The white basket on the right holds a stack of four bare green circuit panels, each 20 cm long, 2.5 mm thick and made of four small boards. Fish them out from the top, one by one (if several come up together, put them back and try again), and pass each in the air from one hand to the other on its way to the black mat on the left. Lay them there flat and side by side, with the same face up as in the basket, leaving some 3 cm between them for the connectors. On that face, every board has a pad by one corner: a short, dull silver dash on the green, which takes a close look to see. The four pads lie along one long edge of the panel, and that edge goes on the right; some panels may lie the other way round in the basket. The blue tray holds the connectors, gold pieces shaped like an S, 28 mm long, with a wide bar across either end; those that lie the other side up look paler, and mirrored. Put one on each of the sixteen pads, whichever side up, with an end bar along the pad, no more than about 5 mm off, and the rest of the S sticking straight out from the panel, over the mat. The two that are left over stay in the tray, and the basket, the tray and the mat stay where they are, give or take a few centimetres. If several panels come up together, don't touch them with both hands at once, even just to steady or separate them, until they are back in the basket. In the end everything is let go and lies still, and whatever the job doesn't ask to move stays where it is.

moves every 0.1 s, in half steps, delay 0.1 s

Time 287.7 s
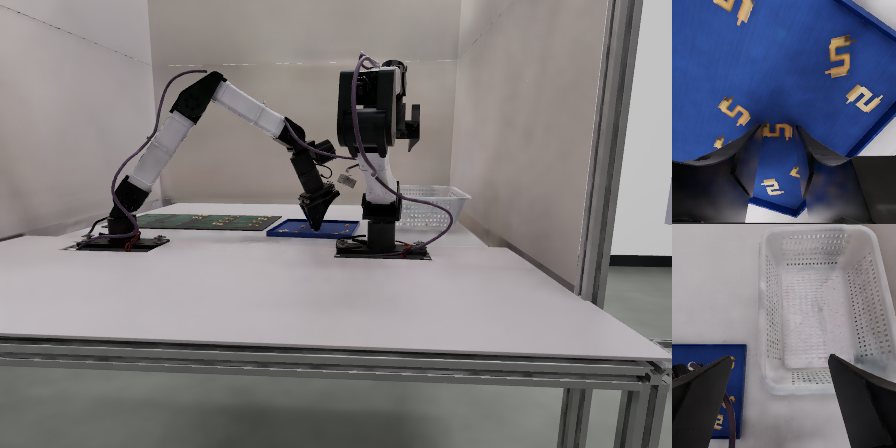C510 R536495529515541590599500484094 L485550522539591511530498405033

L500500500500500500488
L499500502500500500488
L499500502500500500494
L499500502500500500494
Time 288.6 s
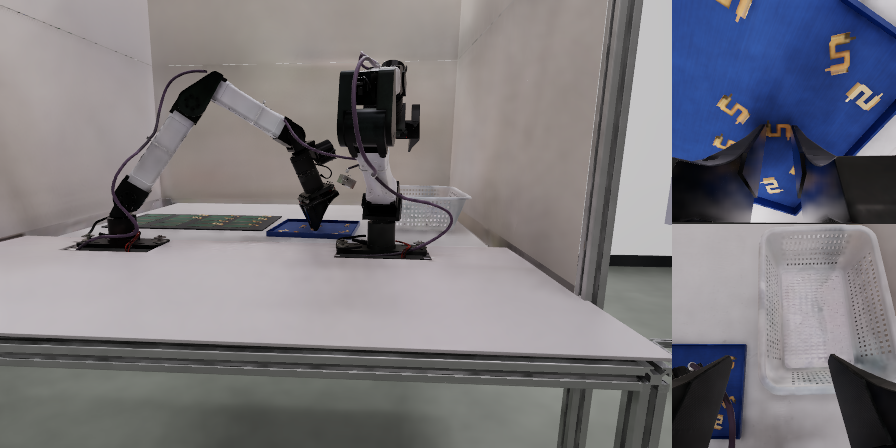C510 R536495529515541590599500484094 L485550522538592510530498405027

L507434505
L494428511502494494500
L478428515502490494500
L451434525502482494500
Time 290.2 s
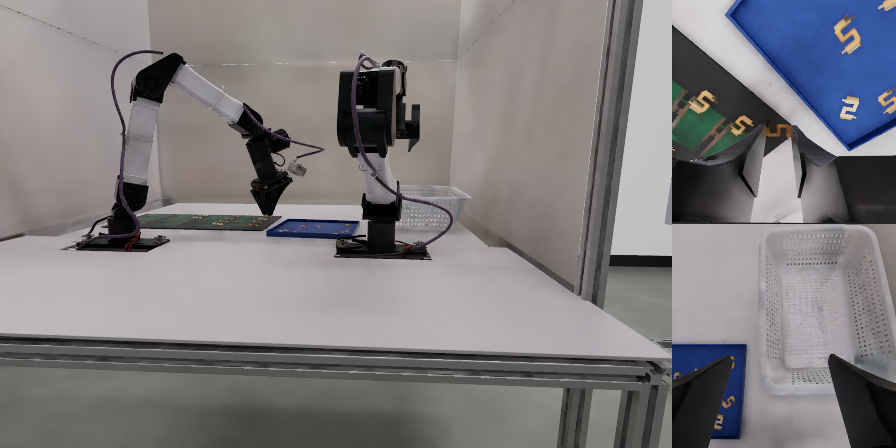C510 R536495529515541590599500484094 L450542534529593522563499423027

L425474537505472493500
L443472535506476494500
L443472535507476492500
L440476532506476494500
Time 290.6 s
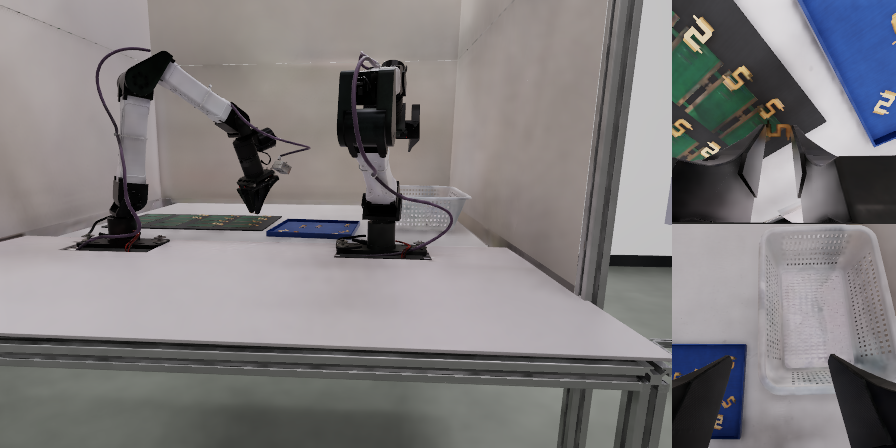C510 R536495529515541590599500484094 L440541538526593526573499431027

L423480532504472495500
L441476530506476494500
L441476530506476494500
L439480529506476496500
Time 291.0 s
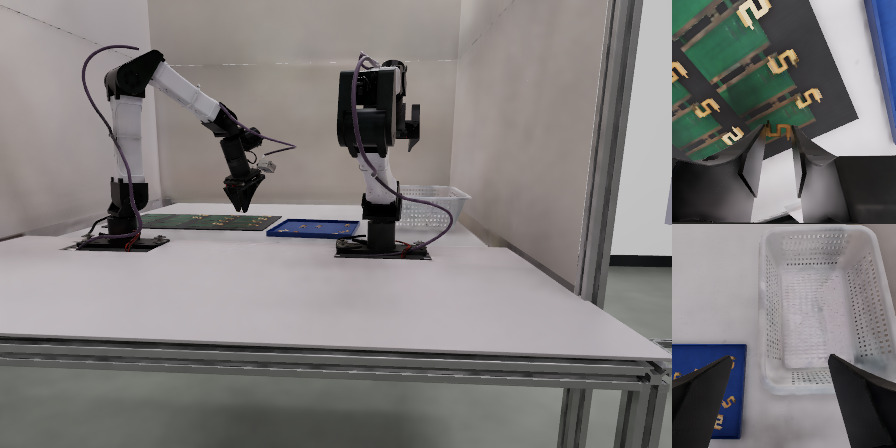C510 R536495529515541590599500484094 L430541542523593530581499441027

L422482534506472496500
L440482532506478496500
L441482528506478496500
L441482530506480496500
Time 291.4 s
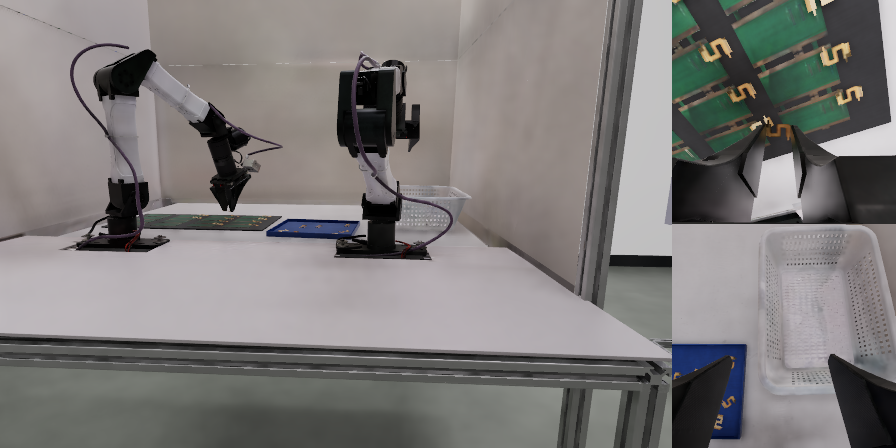C510 R536495529515541590599500484094 L419541546519593533588499452027

L423486532506474496500
L438484527506480496500
L442486526506482496500
L441488528508484496500
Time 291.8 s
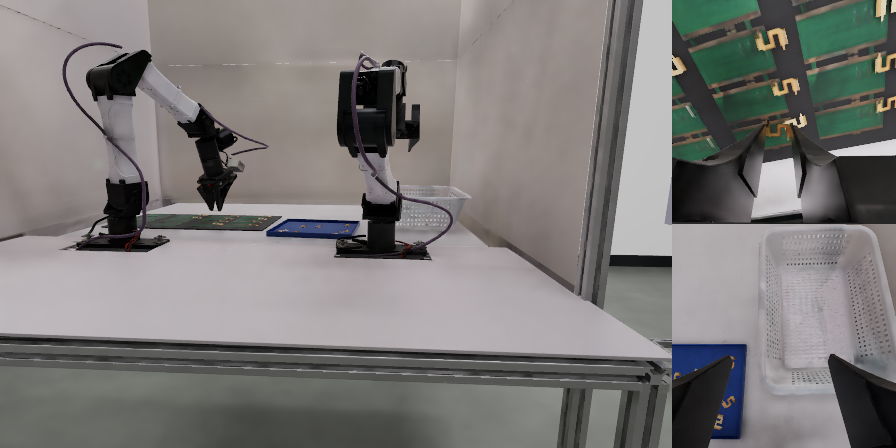C510 R536495529515541590599500484094 L408541550514593535594499465027

L425492533507478498500
L420496535507478498500
L434498532508482496500
L450500527508488496500
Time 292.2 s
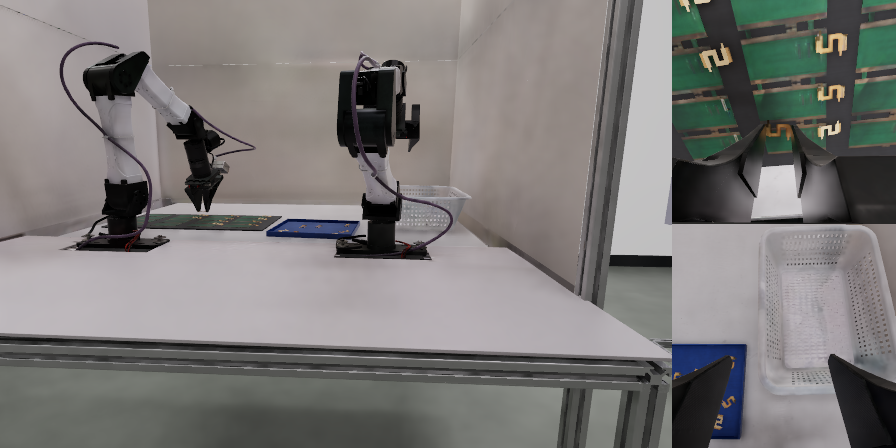C510 R536495529515541590599500484094 L397543553508593537598500478027

L462500523508492496500
L473498522506496496500
L483496517506498496500
L486498516
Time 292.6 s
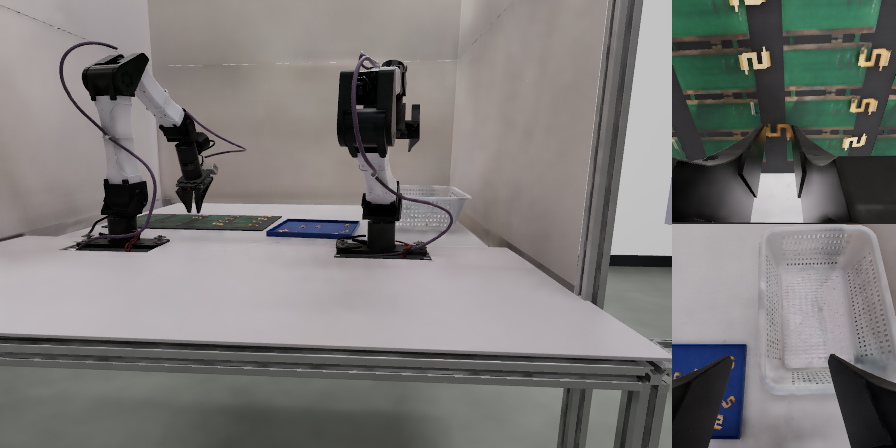C510 R536495529515541590599500484094 L389544556505592539599501486027

L489502513503500497500
L488504511
L488506511501500496500
L486508510501500498500
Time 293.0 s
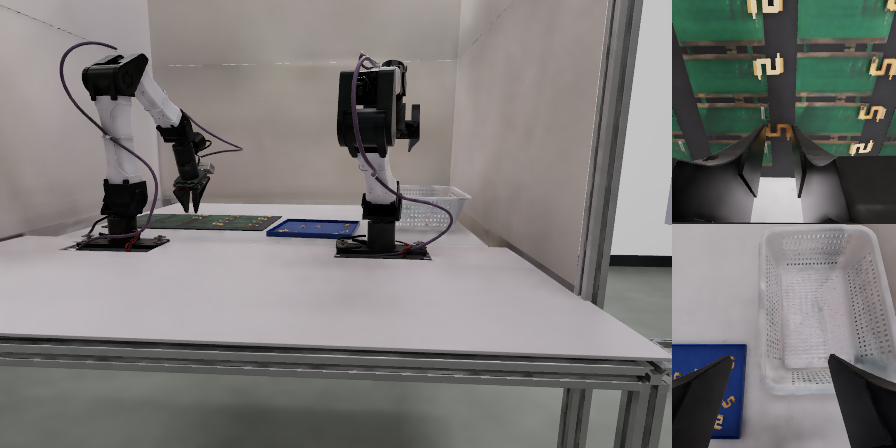C510 R536495529515541590599500484094 L387544557504592540599500489027

L488506509501500498500
L493504508
L498502506
L501500504
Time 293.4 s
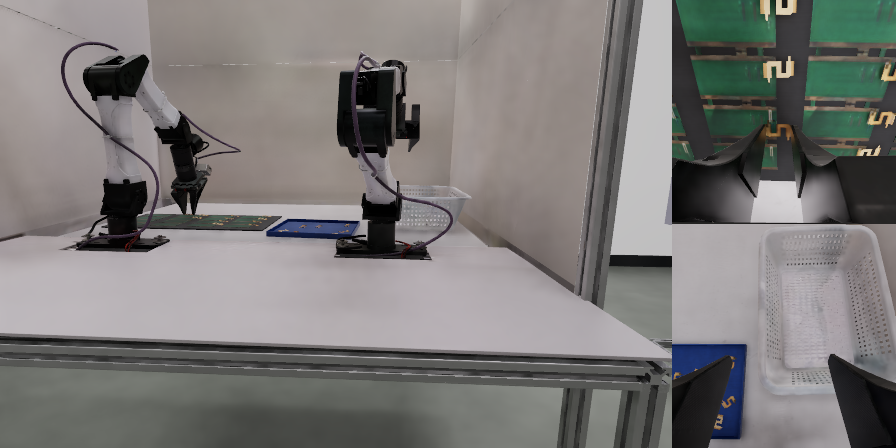C510 R536495529515541590599500484094 L385545558503592540600500491027

L501500503
hold
hold
L501498503
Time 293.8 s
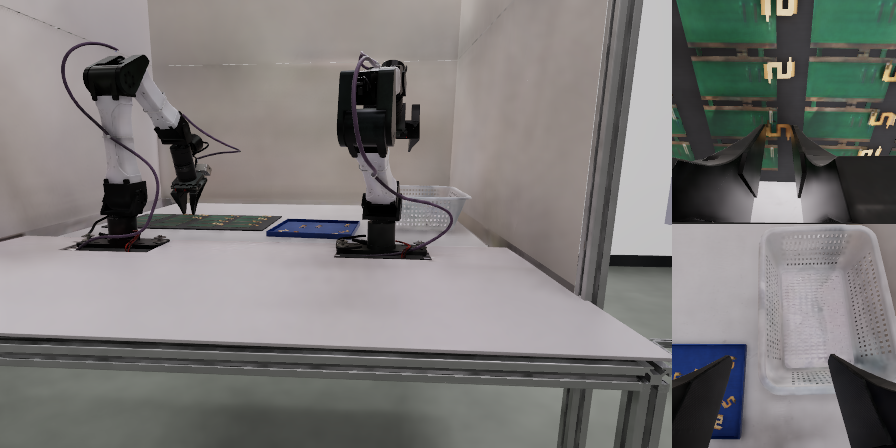C510 R536495529515541590599500484094 L385545558504591540600500490027

hold
hold
hold
hold
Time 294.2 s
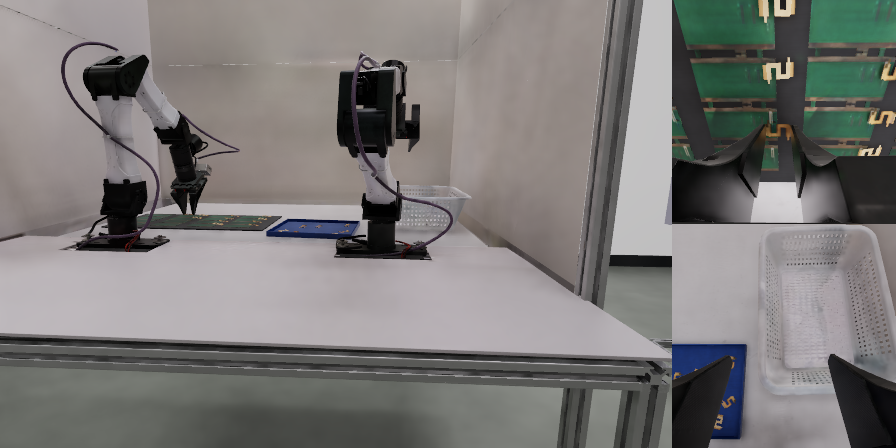C510 R536495529515541590599500484094 L385545558505591540599500489027

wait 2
L501502503
L501504503
L501510503
L499516502
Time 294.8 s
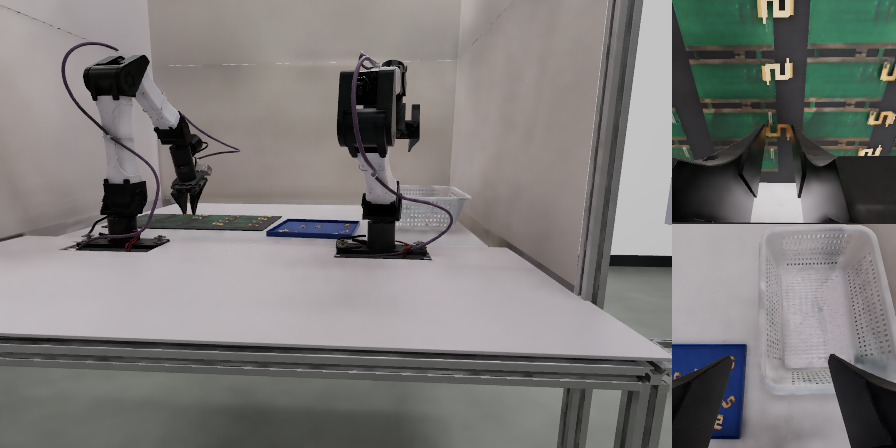C510 R536495529515541590599500484094 L385545559505591540599499489027

L500514500
L500516500
L500516500
L500514500
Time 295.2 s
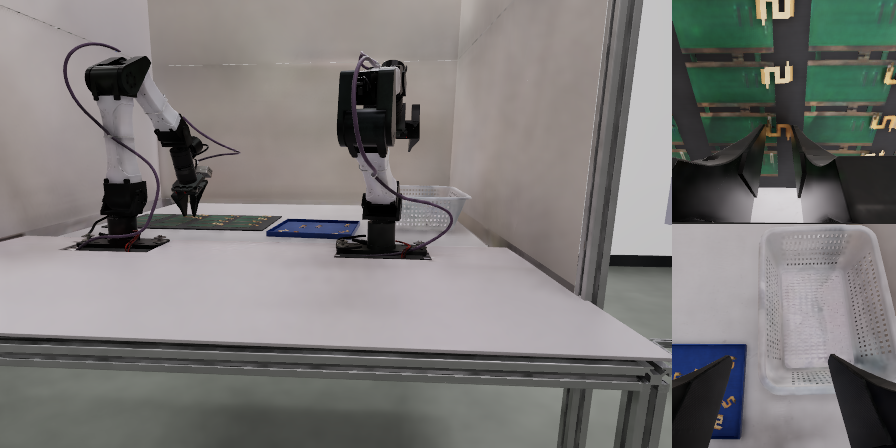C510 R536495529515541590599500484094 L385547559505591540599499489027

L499514497
L500512500
L500508500
L498508499
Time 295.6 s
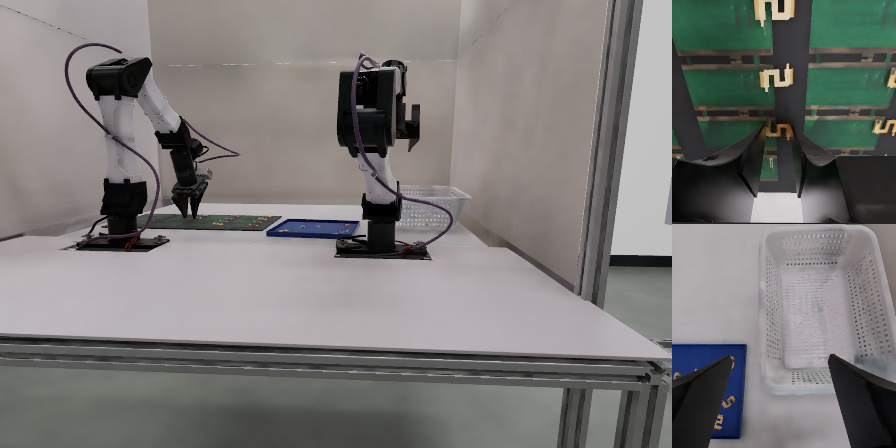C510 R536495529515541590599500484094 L385549559505591541599499489027

L499504497
L499504497
L499504496
L499504496
L499504496
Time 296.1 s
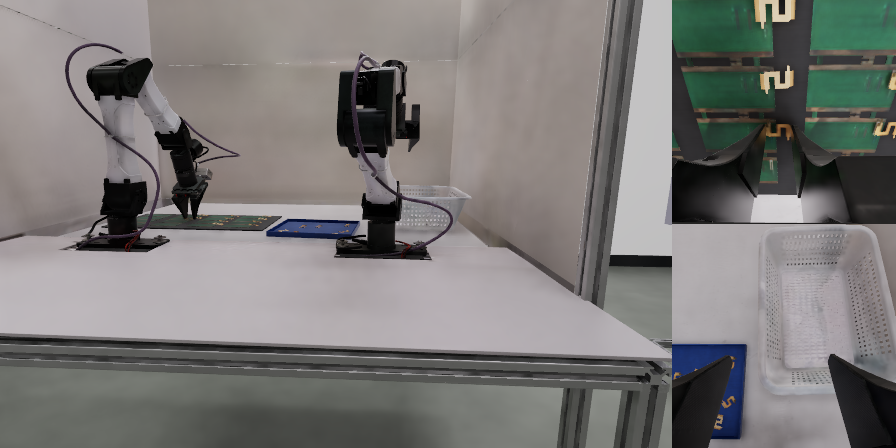C510 R536495529515541590599500484094 L385549559505591541599499489027

hold
hold
hold
hold
L500500500500498500518
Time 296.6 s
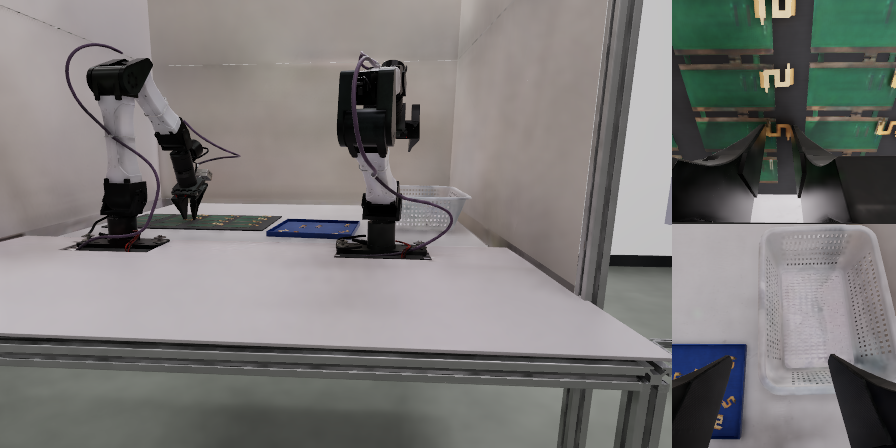C510 R536495529515541590599500484094 L385550559505591540599499489027

L500500500500498500518
L500500500500500500515
hold
hold
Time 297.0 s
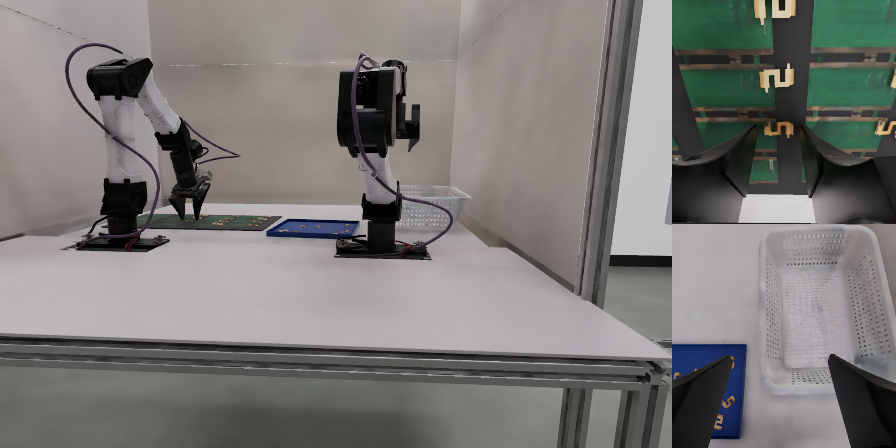C510 R536495529515541590599500484094 L385550559505591540599499489044

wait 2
L500486500
L500472500
L500466500
L501462503
L506448508
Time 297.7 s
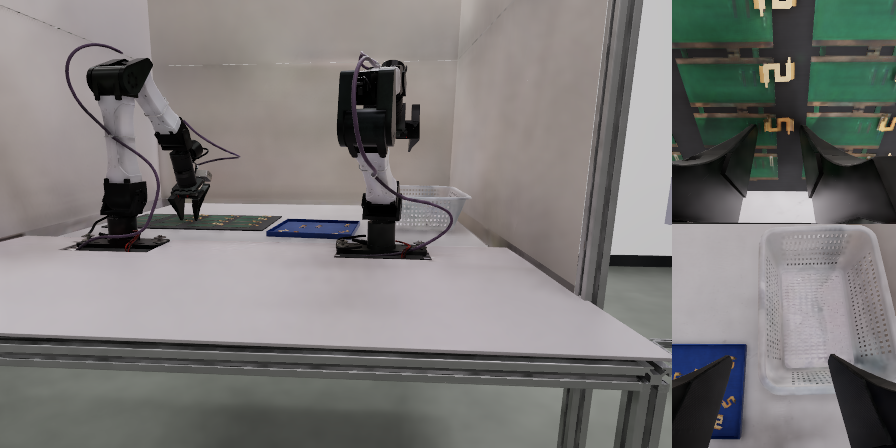C510 R536495529515541590599500484094 L385550557505592538599500489044

L507438509507498498500
L531436496507492498495
L555440483507486498495
L576452470505480498500
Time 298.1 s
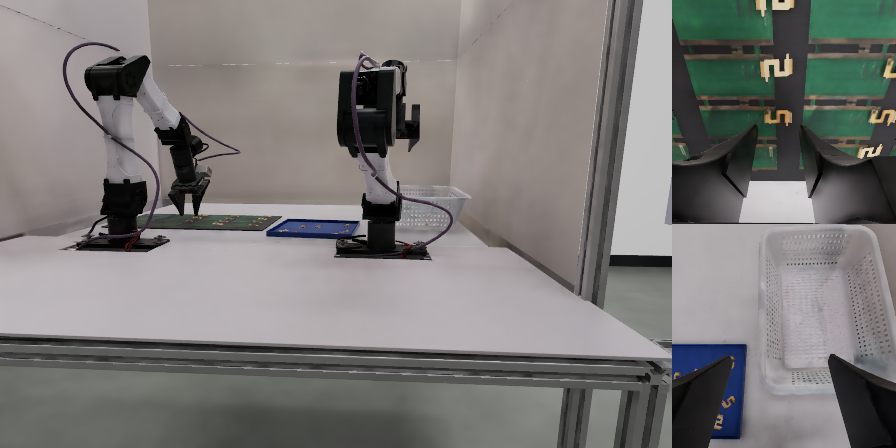C510 R536495529515541590599500484094 L387546557505592538599499490042

L583462464504476499500
L576466465506470500500
L573466468508466501500
L572464470508464501500
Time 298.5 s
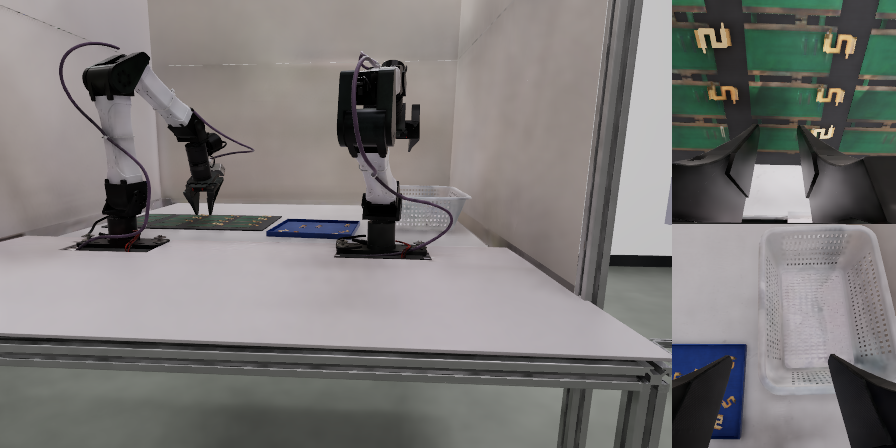C510 R536495529515541590599500484094 L400544550504593537600499494040

L571464472510462501500
L571468472508462501500
L571476468506462502500
L569484467505462504500
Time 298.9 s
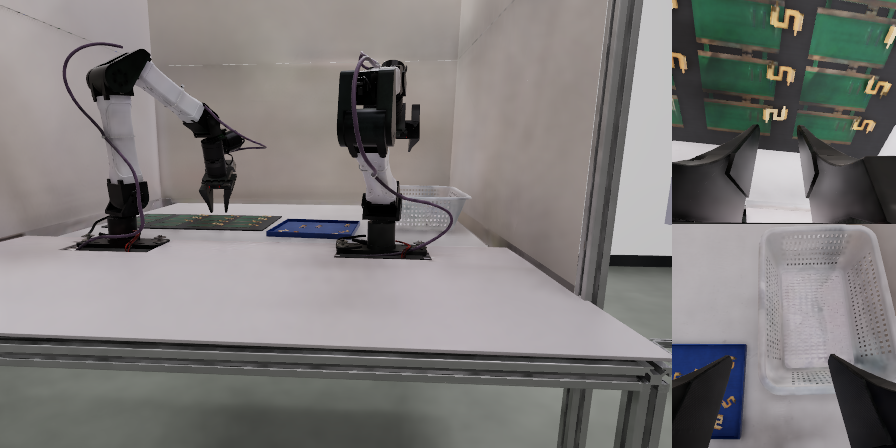C510 R536495529515541590599500484094 L414541544501592539600498504040

L570484465504464506500
L570484465507464505500
L567482466507464505500
L565484466507464505500
